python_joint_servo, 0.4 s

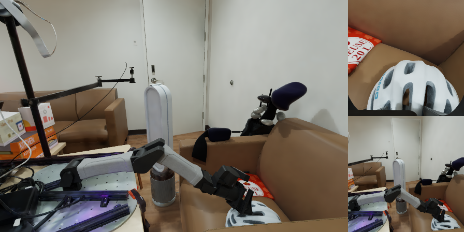R joints -4 172 133 7 -10 -19, 692 -30 -104, 84 12 -53, 25 -95 18, 59. Camera 351 -575 508, 8 95 -30, 100 -10 -3
arm.servo_j([-0.067, 3.004, 2.323, 0.119, -0.180, -0.331])
arm.gripper.move(0.059)

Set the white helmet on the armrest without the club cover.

arm.servo_j([-0.067, 3.009, 2.323, 0.119, -0.180, -0.322])
arm.gripper.move(0.060)
